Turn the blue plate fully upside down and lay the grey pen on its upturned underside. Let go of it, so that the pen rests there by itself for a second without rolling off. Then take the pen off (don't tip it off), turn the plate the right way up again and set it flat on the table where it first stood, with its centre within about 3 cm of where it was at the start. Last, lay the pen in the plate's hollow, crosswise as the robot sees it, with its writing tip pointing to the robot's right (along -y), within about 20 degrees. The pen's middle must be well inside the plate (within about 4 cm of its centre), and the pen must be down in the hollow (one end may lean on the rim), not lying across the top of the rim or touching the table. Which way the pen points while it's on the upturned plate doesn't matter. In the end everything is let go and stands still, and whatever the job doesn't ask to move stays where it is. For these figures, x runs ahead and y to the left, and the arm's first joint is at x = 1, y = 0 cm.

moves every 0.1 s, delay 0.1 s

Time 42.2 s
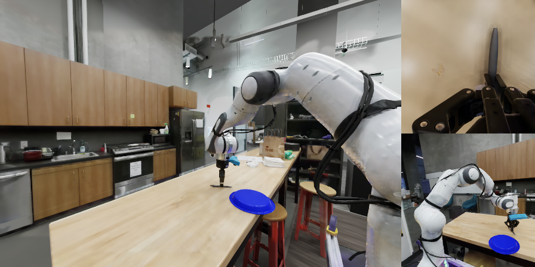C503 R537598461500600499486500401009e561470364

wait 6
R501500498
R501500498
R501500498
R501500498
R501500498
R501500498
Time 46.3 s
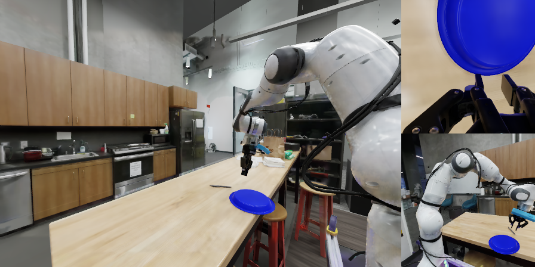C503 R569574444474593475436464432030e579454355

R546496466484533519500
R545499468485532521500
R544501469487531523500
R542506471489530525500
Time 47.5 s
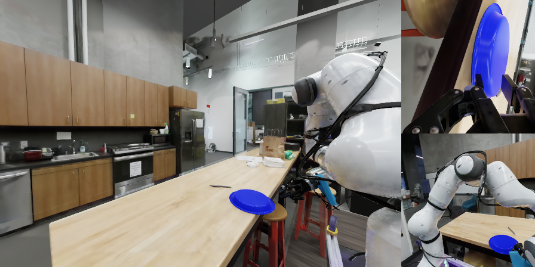C503 R604590419410544502456410502030e610467366

R498509512501497506500
R500500511501497504500
R501497509501498504500
R502497507501499504500
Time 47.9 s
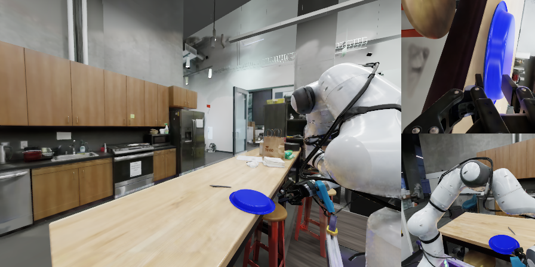C503 R603594420409540501460409501030e612472370

R502498505500499504500
R502500504500499503500
R502502502
R501502500
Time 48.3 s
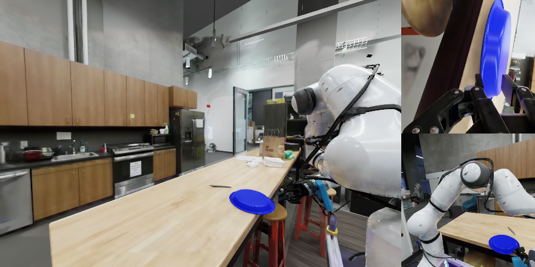C503 R604593421407538501462407500030e613473370

hold
hold
hold
R499498499
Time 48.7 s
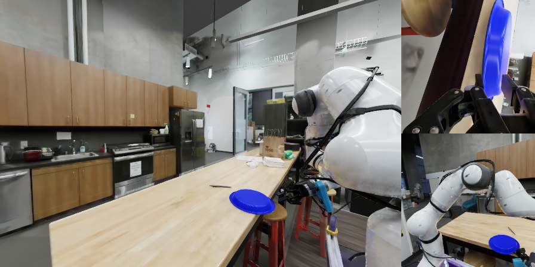C503 R604594422407537501463407500030e614475370

R500499498
R500499498
R500499498
R500499498
R500499498
R500499498
R499498499
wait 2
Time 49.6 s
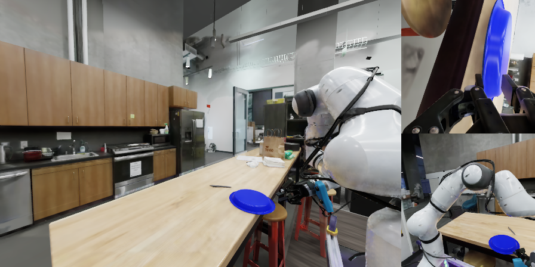C503 R604594421407537500463407500030e614475370

hold
hold
hold
hold
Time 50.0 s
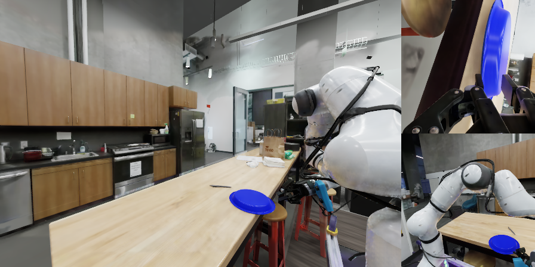C503 R604593422407537500463407500030e614475370

hold
hold
hold
R496503500
R492505500
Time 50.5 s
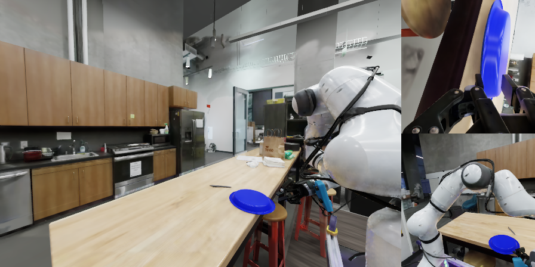C503 R603593421407537500463407501030e614474370

R485509501
R479512502
R477513503
R478512505
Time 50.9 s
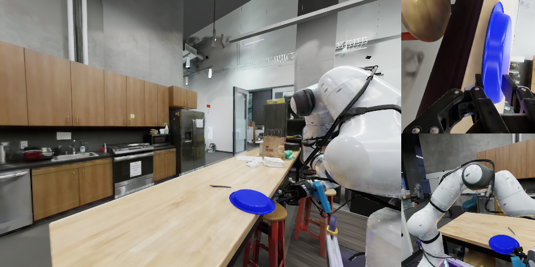C503 R600595420407537498463407501030e612474371

R483509507502503500500
R488507507502504500500
R493505508503504500500
R496504508503504500500
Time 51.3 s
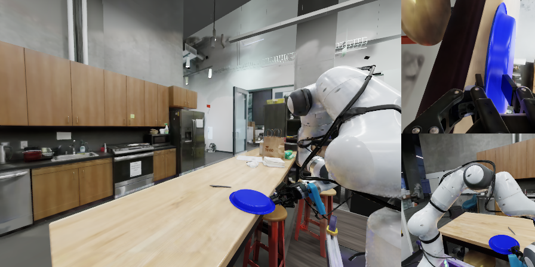C503 R594597419407537497463407502030e610475371

R497503508503504500500
R498502508503503500500
R498502508503503500500
R499502508503503500500
R499503508503503500500
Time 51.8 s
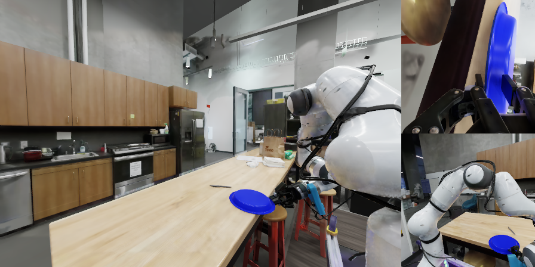C503 R594598420407537497462407502030e610474371

R499502506503502500500
R499502504
R500501502
hold
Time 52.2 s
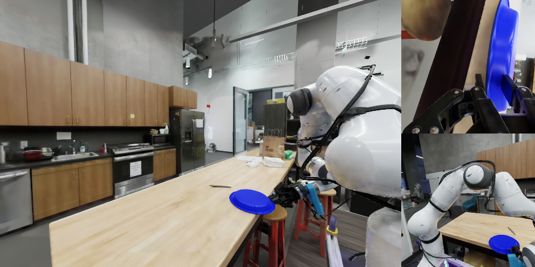C503 R593598421407538500462407501030e610474371

hold
hold
hold
R501501500500500500469
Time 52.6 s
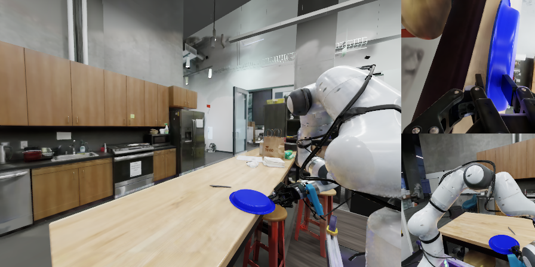C503 R593598422407538500462407500030e610474371

R501501500500500500469
R501501500500500500472
R500500500500500500482
R500500500500500500491
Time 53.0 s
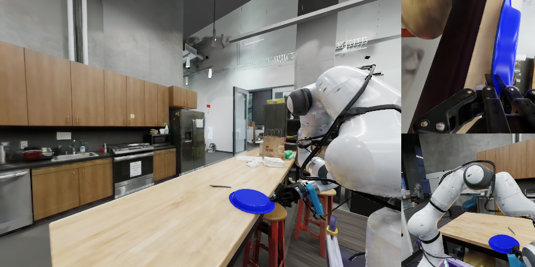C503 R593598422407538500462407500007e610474371

R500500500500500500494
R500500500500500500494
R500500500500500500494
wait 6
R500492500
R500484500
R497467499
R494451499499500499494
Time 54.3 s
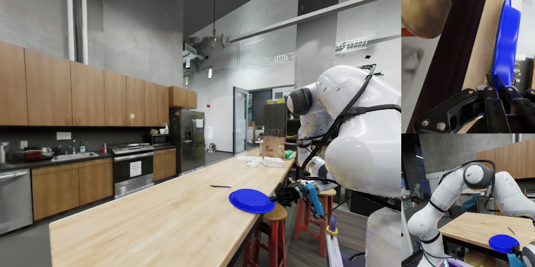C503 R593597422407538501462407500005e609473370

R485432498498500494494
R478417496497499488495
R468411497497496479495
R461409499497494472496
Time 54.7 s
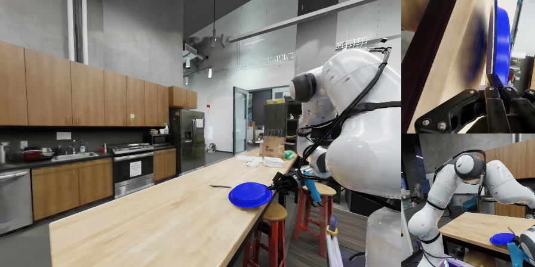C503 R590581425409542502458409498003e605461362

R451414503499490467496
R446420506500488465496
R444436508502486464496
R444450510503485463496
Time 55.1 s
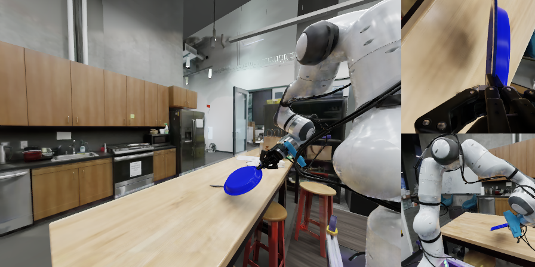C503 R576556428427568493433427491003e595443340

R446465510505484463496
R449473512507483463496
R451479513509482464496
R452482513511482464496
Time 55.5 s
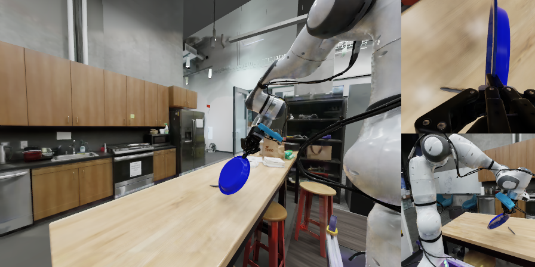C503 R558544430458590488415456472003e589438327

R454485510514483465496
R454486508516483466496
R456489504518483467496
R457490501520483469496
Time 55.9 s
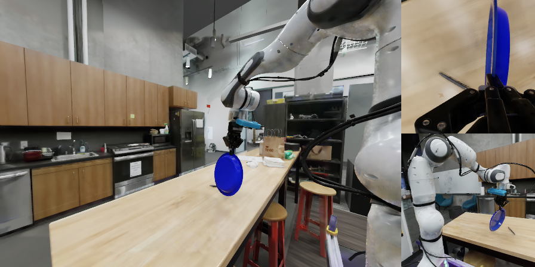C503 R542540431493600496414492450003e584438325

R459493497522483470496
R460496493523483471496
R462501487525483473496
R464506483527483474496
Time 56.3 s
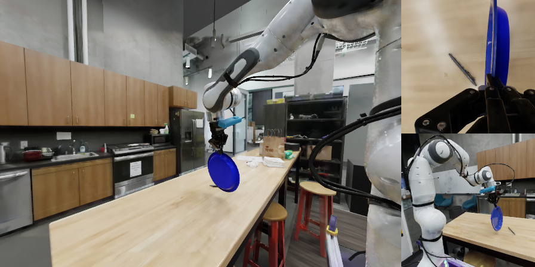C503 R528539428522596519429528436003e580438322

R466512478529483476496
R468517474530484477496
R470528469532485478496
R472537466533487479496
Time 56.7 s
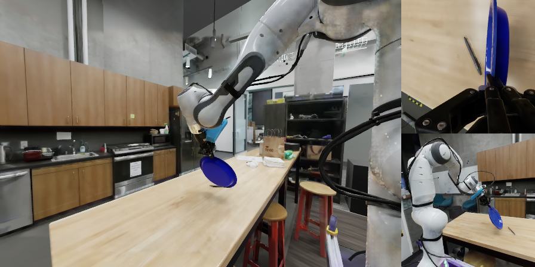C503 R516543419537579549453562436003e575438320

R474550466531492481496
R474560467530495484496
R472568471523498489496
R470572474517499494496
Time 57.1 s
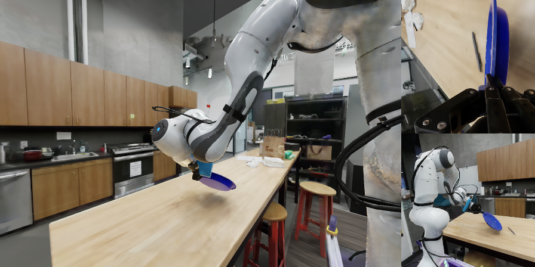C503 R510558404544554571474584452003e564442323

R470567480508501499496
R470559486501501504496
R474551493497502506496
R479548497495502507495
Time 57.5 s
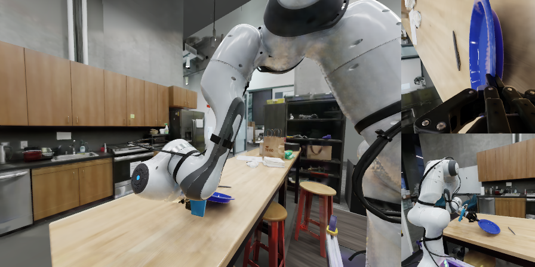C503 R505576395545548575478587457005e550451329

R483542500496502506494
R487538501498502505493
R489531504499502504492
R491527505500502504492
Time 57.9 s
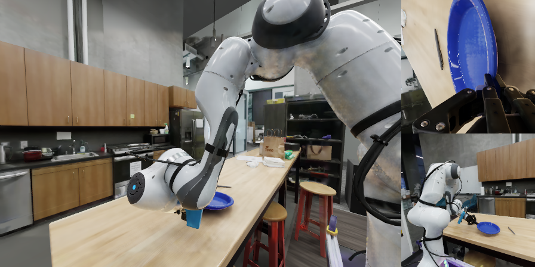C503 R502586392544553573475585453008e545455332

R491521506501501504491
R492518507501501503491
R492515508501501503491
R492513508501500503491
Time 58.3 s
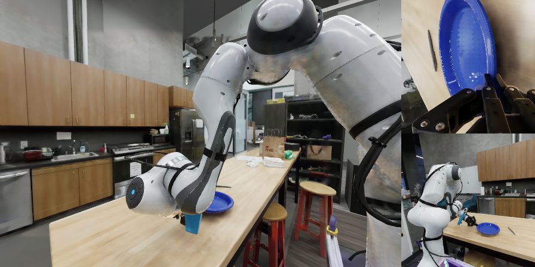C503 R501590391544554571474584452009e543457333

R492512509502500503491
R493511509502500503491
R492511509502500503491
R493511509502500503491
R493510508
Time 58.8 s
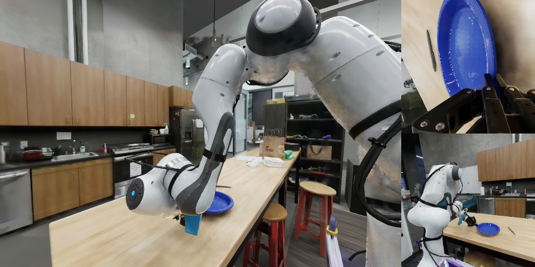C503 R501591391544554572473584453009e543458333

R494507506
R495503503
R497500501
R498497499
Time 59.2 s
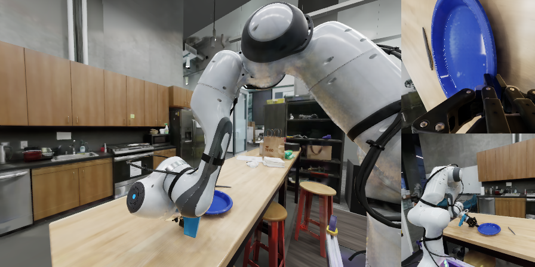C503 R500594393543554572472584453009e541460335

R499496499
R499496498
R499496498
R500496499
